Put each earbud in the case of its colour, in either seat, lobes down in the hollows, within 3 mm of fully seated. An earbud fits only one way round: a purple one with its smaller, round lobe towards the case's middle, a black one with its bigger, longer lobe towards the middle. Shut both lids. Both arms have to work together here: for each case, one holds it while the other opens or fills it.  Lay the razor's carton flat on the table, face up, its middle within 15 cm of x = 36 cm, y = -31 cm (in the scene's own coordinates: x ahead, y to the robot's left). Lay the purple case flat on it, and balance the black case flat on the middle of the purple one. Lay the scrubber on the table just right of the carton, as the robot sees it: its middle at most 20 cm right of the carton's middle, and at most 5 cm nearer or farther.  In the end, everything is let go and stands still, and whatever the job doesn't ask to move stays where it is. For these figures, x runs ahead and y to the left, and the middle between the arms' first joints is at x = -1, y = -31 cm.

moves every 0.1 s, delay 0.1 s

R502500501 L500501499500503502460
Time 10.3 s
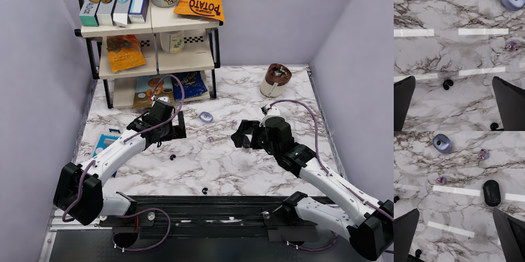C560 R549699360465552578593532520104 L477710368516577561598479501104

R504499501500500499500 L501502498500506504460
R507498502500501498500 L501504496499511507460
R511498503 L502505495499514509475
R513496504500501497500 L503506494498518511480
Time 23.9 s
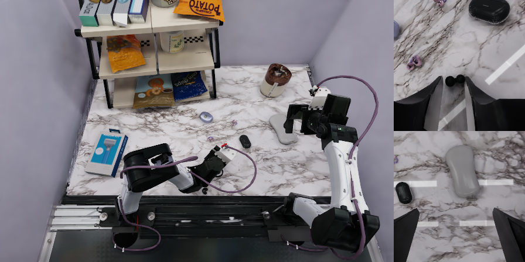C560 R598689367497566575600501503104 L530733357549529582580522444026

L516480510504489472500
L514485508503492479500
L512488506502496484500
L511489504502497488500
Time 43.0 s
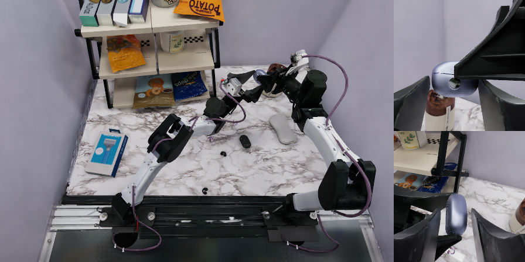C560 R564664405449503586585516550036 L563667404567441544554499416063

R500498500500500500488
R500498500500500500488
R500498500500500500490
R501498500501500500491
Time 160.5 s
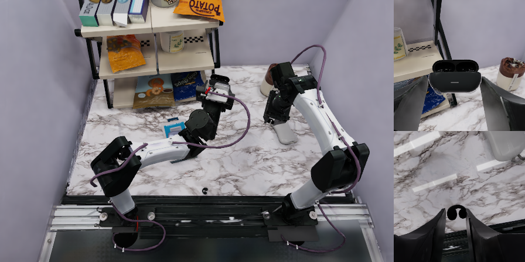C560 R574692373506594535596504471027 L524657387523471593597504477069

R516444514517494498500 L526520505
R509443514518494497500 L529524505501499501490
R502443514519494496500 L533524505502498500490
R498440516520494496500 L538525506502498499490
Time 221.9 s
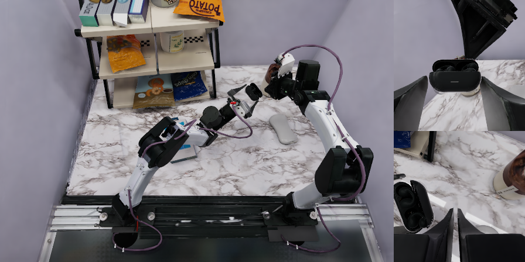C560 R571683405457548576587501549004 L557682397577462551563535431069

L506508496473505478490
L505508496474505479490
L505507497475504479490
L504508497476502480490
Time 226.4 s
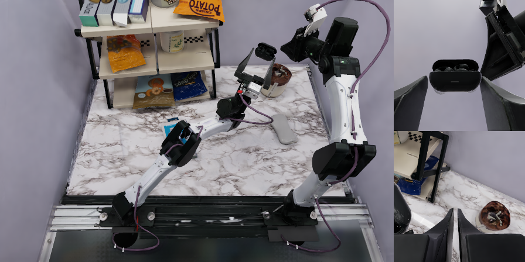C560 R576641416450525583586500552004 L559639403532414539592518464069

R507498507 L517521507505477518490
R507498506 L518522507503477518490
R506500504 L517522507503478518490
R504500502 L516521508502479518490
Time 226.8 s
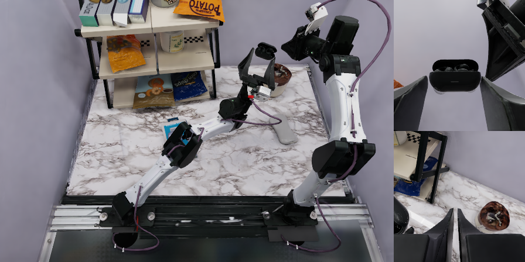C560 R578641417451525583586501550004 L560639402533414539594530485069

R502500501 L516523509500480519490
L515522510499485515490
L514522510497490512490
L513520509497494509490
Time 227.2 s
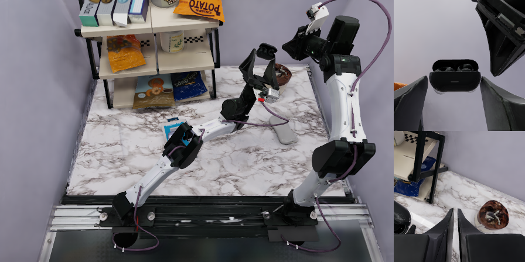C560 R578641418452525584587501549004 L561640403536416541592539499069

L512520508496496508490
L512519507496498507490
L512519507496498506490
L511517506497499505490
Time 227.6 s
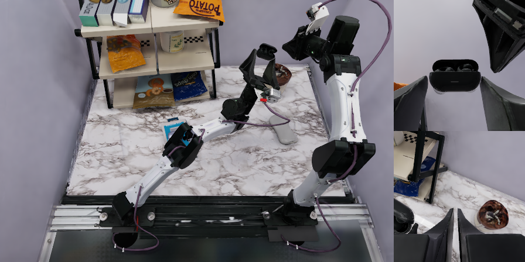C560 R578641418452525584587501549004 L561641403537418543591542501069

L509515505497499504490
L506512504498500503490
L504509503
L501505502
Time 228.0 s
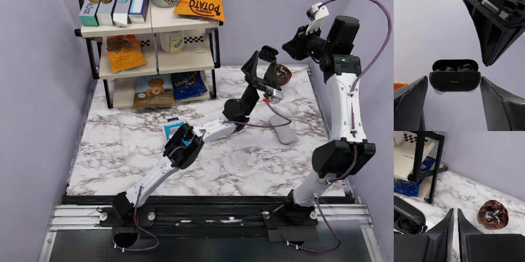C560 R578641418452525584587501549004 L564644404540420545589545501069

L499502501
hold
L498498499
L498497499
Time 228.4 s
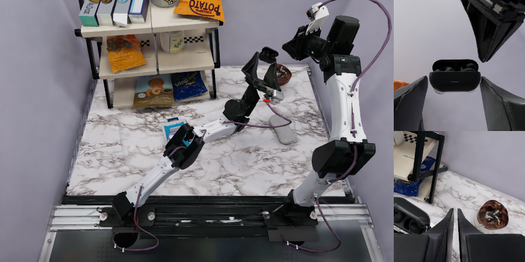C560 R578641418452525584587501549004 L564645405541421545589546501069

L498497499
L498498499
L498497499
L498497499
L499497499
L499498499
L499498499
R511501499499502500527 L500503496495505497490
R523503499497505499527 L501507493490510494490
R528504493494509499519 L501512490484513492490
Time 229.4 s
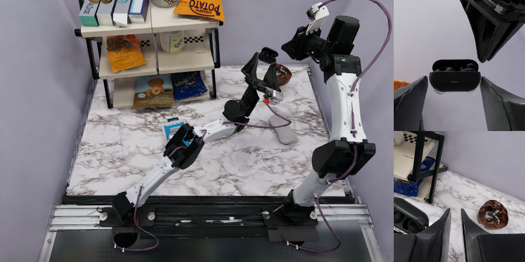C560 R580641418453525585588501548030 L565650405542423547589546497069

R527506487492511499500 L498501485482513489490
R517509480489512498500 L493485479483511485490
R512510473487514498500 L490476477485509482490
R508506466486516498500 L489481479484506482490
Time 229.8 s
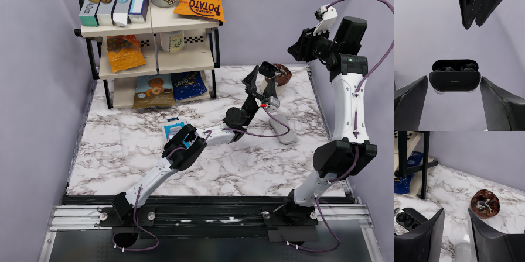C560 R587645416463534587592504538031 L567660402545432558588542479069

R504500460486517498500 L491493482482503484490
R498499458486518498500 L493505484481500486490
R494500458486518498500 L494511484480498486490
R493506459484519498500 L494511485481496487490
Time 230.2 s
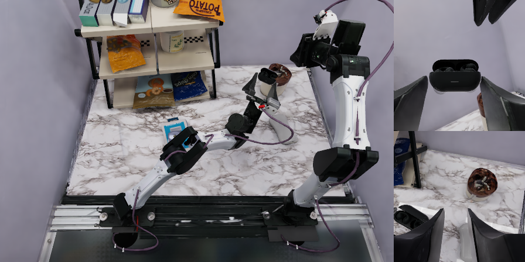C560 R587646408477546586597505523031 L567666397540440570592528472069

R493510461483519498500 L493509486482494487490
R493512463483520498500 L492504488484493487490
R493513463483520498500 L492504489484493488490
R494516466483520498500 L493507491485492489490
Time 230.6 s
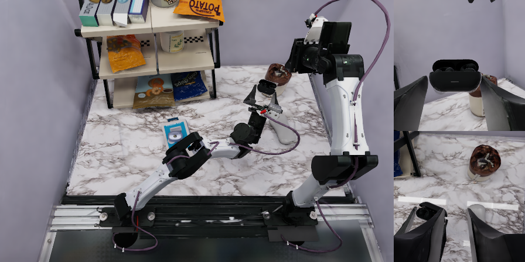C560 R582649400489558581599505509031 L568673393530449581595516474069

R494519469484520497500 L494509491486492491490
R494524475484519497500 L496509492487492491490
R494530480484518497500 L498510492488493492490
R494533486485516497500 L499505495492495494490
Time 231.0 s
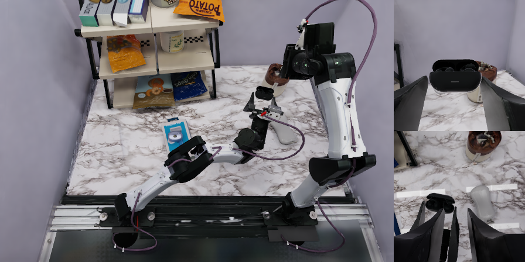C560 R577652393501567574600504495031 L566678390520458589598506480069

R495533490488515497500 L500501498495497495490
R496531496491511497500 L501498500498499497490
R498531500494508497500 L502498501
R500531503495506497500 L503497501
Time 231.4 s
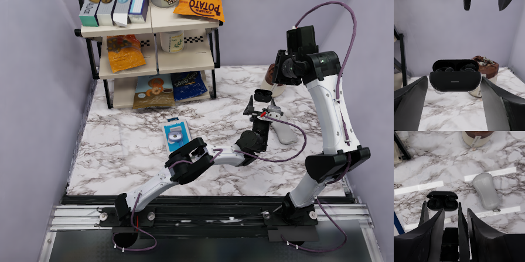C560 R574660392508573568599502486031 L565679389516461591599502483069

R500526505497504498500 L504497501
R499515505500503499500 L503498501
R499510504 L503500500
R499510502 L502502500
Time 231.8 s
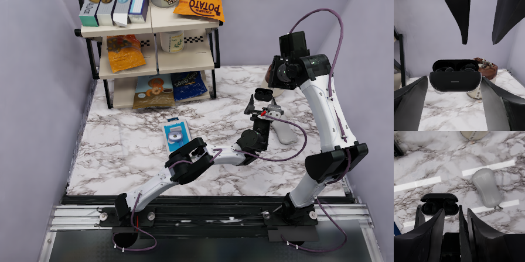C560 R574666393510575565599501484031 L566678389516461590599501483069

R499511501 L502502500
R498511500
R498509499
R499506498
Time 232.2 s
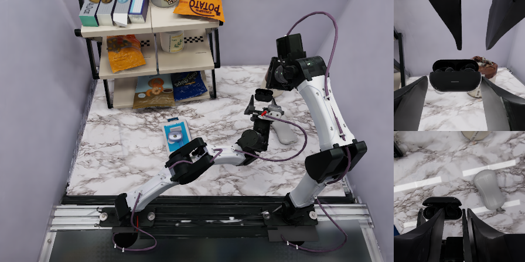C560 R573669395510575565599501484031 L566679390516461591598502483069

R501503497
R502499496
R503499495
R503500495
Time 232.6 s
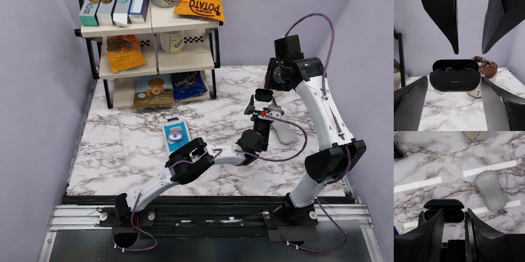C560 R572670395510575565599501484031 L566679390516461591598501483069

R503500494
R502499495
R501497496
R501496497
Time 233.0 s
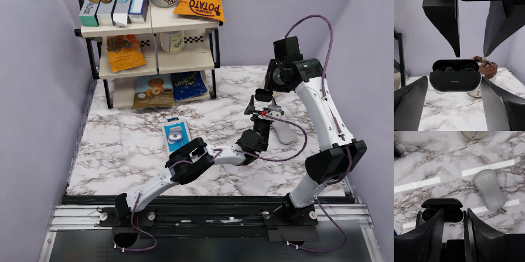C560 R573670394511575565598500483031 L566679390516461591598501483069

R501499498
hold
R500503500
R499502501
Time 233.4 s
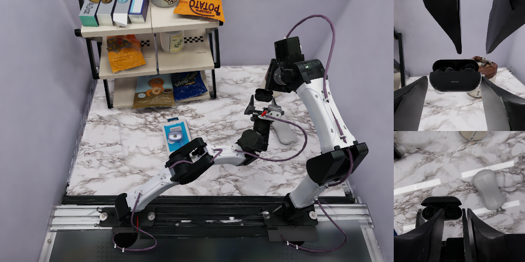C560 R573670394512574566598500482031 L566679390516461591598501483069

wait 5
R497504501
R496506501500500499500
R495509501
R496512500
R499509500
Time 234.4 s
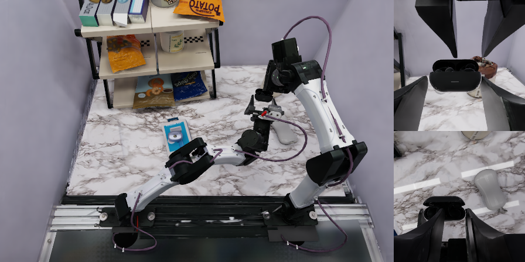C560 R571672394512575565599499483031 L566679390516461591598501483069

R500506500
R501504501
R501502500
R502501500
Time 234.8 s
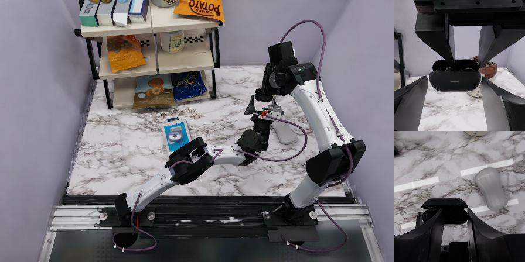C560 R571676394512576564598499483031 L566678390516461591598501483069

R502499500
R502498500
R503498500
R503497500
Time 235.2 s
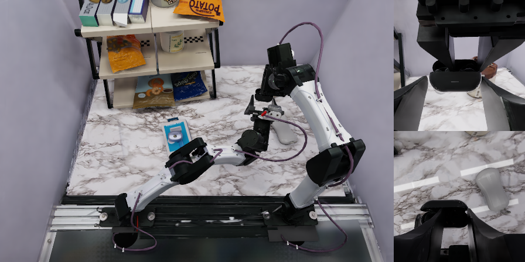C560 R571677394512576564598499483031 L566678390516461591598501483069

R502497500
R503497500
R503497500
R502497500
R502497500
R502497500
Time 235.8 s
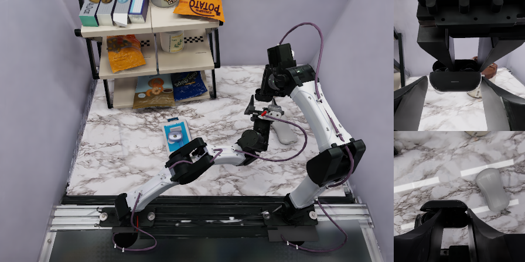C560 R571677394512575565598499483031 L566678390516461591598501483069

R502497500
R502497499
R502499499
hold
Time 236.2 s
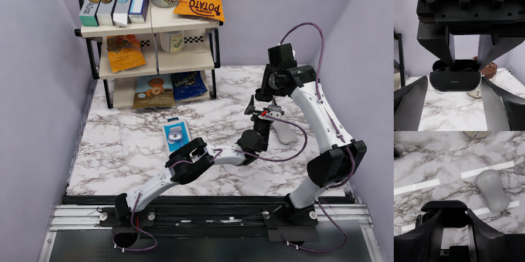C560 R571676395512574566598500482031 L566678390517461591598501483069

hold
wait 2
R500501499499500500495
R500501499499500500495
R500501499499500500492
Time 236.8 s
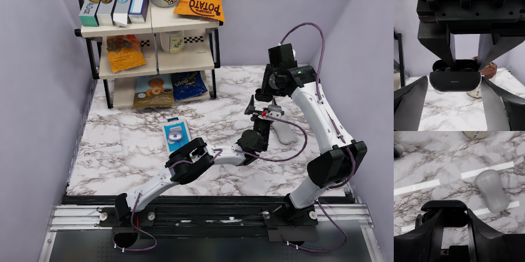C560 R571676395512574566598500482027 L566678390517461591598501483069

R500501499499500500492
R500501499499500500492
R500501499499500500492
R499501499499500500492
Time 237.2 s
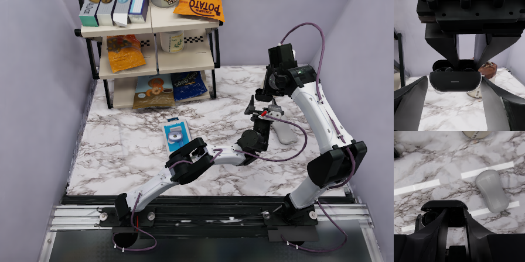C560 R571676395512574566598500482017 L566678390517461591598501483069

R499501499499500500493
R500501500500500500494
R500500500500500500495
R500500500500500500495
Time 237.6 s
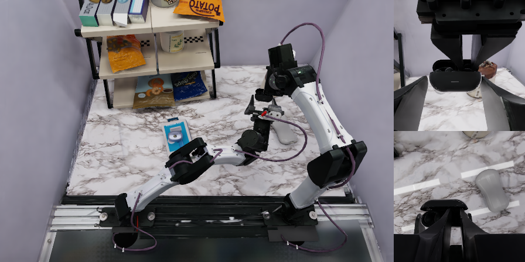C560 R571676394512574566598500482006 L566679390517461591598502483069

R500500500500500500495
hold
hold
hold
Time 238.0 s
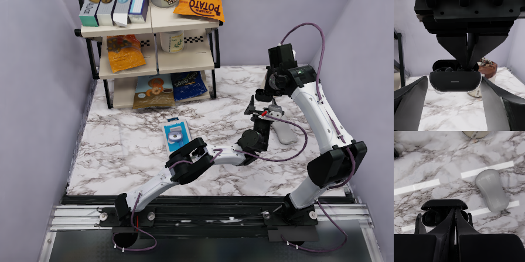C560 R571676394513574566598500482000 L566679390517461591598502483069

hold
R499500500500500500506
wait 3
R501498500
R500496499
R500494497
R500491496
R502490494
R503489493
R503490493500500500534
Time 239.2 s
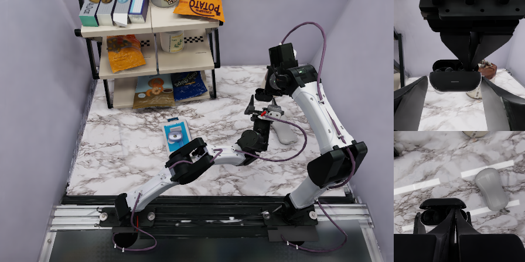C560 R571675393513575565598499481000 L566678389516460590598500483069

R504490493501500500534 L501502501
R503491493501499500526 L501502501
R502492494 L501502501
R501492496 L501502501
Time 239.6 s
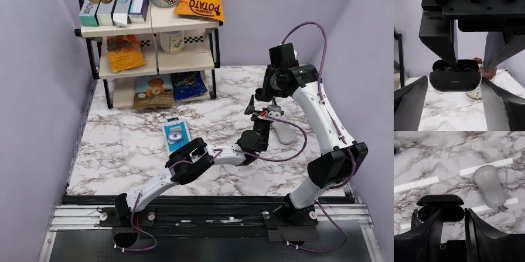C560 R572674392513575564598499481034 L566678389516460590598500483069

R500494497 L501502501
R500496498 L501502501
R499497498 L501502501
R499497498 L500502501
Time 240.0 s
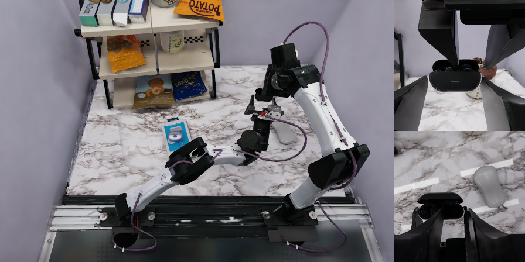C560 R572674392513575565598499481034 L566678389516460590598500483069

R499497498
R500498499
hold
hold
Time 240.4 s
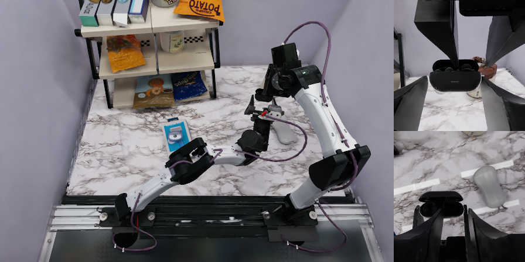C560 R572672391513574566598500481034 L566678389517461591598501483069

R499502500
R499502500
R499502500
hold
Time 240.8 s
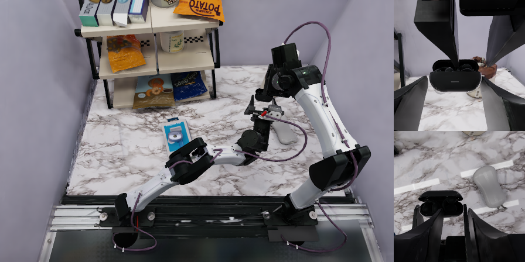C560 R572673391513574566598499482034 L566678389517461591598501483069

hold
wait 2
R501501501
R502502501
R502503503
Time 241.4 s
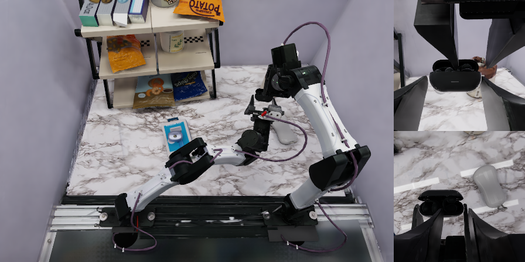C560 R572674391512575565598499483034 L566678389517461591598501483069

R502501505
R502499506
R503499507
R503500508
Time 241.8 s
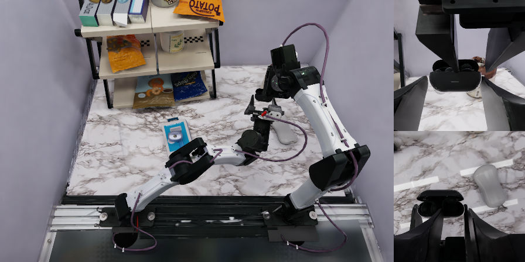C560 R572674391512575565599499483034 L566678389517461591598501482069

R503501508
R503502509
R503503509
R502503508
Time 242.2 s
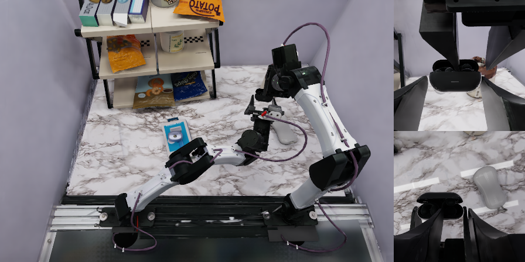C560 R573674392512574566599499483034 L566678389517461591598501482069

R502503507
R501504507
R501504507
R501504507
R501504506
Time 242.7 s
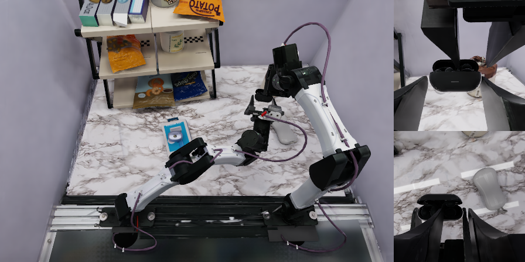C560 R573674393512574566599500483034 L566679389517461591598502482069

R500504505
R500503503
hold
hold
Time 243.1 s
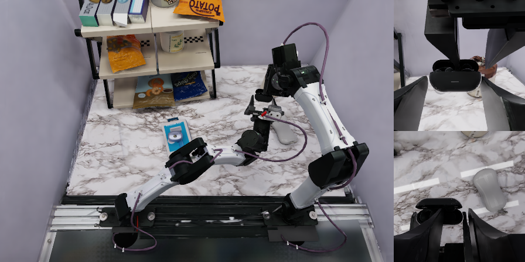C560 R573675394512575566598499483034 L566679389517461591598502482069

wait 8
R500497498
R499495495
R499495493
R499494491
R499495491
R499496491
R500497492
R501498493
R502499495
R501500496
R501500497
R502501499
R502501500
R503502502
R502502501
R501502500
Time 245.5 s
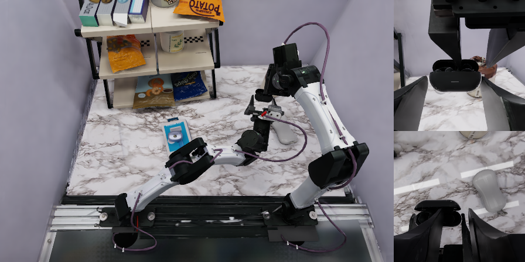C560 R574675394512574566598500482034 L566679389517461591598502482069

R500502500
R499503499
R500503499
R500503499
R500502499
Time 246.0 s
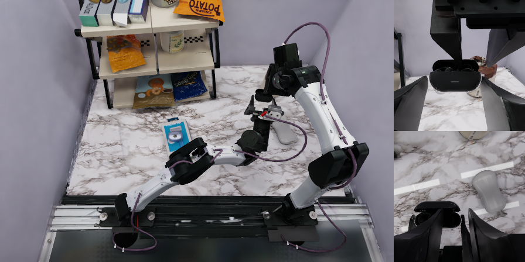C560 R574676395512574566598500482034 L566679389517461591598502482069

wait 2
R500498497
R499496495
R498492493
R498489491
R497482492
R498476492
R497472496
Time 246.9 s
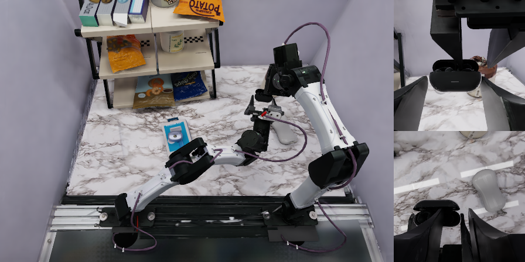C560 R574673393512574566598500483034 L566679389517461591598502482069

R496476501
R494487503497498495500 L500499500499500496490
R492494503495496491500 L500499500498500492490
R489497501495492484500 L499500500497500486490
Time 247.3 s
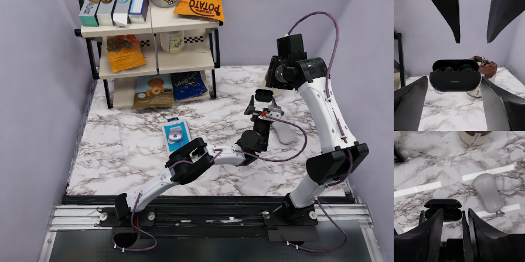C560 R572667396511573567599499484034 L566679389517461591598501482069

R489496500495489480500 L498500501496499480490
R490495499495487476500 L497500501495498476490
R492494500496486475500 L497503501495498475490
R493495499496486474500 L499513501494499476490
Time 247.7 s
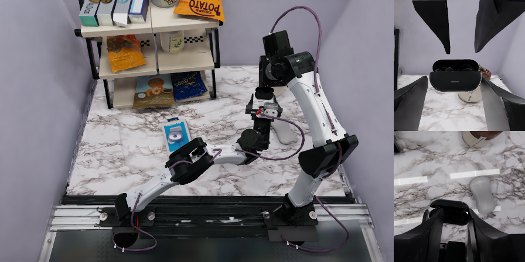C560 R566666397514573566598482498034 L565673389509459591596481482069

R494497498496486473500 L502523501493499478490
R494496498496487474500 L504529502492499480490
R495497499496488476500 L505528502492499481490
R498496499497492480500 L504527501493499486490
